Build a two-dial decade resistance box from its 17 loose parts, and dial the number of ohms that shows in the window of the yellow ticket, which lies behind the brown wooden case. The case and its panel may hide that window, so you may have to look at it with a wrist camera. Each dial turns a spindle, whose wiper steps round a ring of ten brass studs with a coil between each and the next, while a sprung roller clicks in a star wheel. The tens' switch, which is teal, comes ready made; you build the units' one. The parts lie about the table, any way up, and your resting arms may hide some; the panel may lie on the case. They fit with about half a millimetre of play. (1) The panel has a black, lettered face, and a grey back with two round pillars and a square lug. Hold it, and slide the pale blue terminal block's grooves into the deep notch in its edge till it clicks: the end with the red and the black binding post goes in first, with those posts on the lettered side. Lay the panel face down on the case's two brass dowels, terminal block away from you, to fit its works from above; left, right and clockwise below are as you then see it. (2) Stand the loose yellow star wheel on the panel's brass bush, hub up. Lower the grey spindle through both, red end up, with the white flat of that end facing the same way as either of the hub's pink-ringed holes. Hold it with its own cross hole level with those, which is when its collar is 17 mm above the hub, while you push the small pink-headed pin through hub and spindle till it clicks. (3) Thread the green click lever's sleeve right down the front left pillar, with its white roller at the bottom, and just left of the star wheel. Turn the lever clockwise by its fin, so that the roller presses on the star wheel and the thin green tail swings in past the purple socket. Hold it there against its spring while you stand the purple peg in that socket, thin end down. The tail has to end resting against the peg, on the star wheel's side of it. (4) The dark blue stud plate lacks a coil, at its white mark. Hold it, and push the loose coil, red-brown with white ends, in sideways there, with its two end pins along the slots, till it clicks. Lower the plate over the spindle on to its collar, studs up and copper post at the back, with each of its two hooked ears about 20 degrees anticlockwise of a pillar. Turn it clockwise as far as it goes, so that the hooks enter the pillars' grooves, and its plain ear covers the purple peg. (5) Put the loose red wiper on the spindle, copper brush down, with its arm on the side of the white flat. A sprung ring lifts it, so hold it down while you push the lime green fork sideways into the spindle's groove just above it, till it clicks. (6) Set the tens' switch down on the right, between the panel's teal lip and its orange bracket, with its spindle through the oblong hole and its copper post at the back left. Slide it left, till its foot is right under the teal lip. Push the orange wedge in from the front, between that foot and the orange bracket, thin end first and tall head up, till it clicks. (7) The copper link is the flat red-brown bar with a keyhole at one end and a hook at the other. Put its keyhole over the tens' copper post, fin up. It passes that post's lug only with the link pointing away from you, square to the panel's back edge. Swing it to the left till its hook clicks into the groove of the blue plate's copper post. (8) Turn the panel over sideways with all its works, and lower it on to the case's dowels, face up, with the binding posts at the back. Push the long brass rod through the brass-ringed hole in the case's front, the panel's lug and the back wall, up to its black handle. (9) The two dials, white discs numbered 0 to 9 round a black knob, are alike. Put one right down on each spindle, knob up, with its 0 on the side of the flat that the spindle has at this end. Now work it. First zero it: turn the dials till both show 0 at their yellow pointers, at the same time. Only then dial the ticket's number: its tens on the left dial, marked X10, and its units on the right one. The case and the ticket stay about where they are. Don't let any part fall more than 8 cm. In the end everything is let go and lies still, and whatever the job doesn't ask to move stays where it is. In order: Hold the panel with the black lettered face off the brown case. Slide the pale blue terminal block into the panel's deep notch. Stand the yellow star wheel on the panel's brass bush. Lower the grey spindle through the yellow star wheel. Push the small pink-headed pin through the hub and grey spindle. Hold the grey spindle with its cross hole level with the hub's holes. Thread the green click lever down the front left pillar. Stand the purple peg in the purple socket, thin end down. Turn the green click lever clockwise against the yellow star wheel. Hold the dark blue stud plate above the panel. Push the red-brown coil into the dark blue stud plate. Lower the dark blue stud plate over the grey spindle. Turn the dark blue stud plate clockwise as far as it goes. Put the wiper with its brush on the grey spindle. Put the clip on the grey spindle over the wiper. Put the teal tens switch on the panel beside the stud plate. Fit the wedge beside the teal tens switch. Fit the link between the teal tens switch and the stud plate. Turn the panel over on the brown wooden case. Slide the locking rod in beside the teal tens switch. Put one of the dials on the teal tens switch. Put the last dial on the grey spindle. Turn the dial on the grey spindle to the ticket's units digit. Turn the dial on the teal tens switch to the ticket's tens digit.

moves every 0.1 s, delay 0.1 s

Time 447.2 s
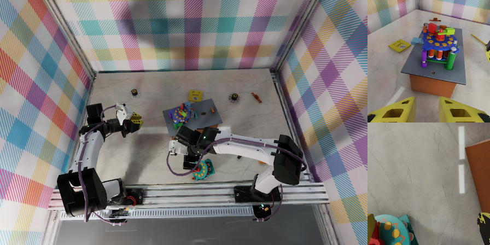C560 R504714333476595518503482598100 L455691364584533543547494412020

R532505469493481473500 L498490501506499500500
R533503472493483475500 L499490500506499500500
R532501475494485476500 L499490500505499500500
R529500482495489480500 L499491500505500500500
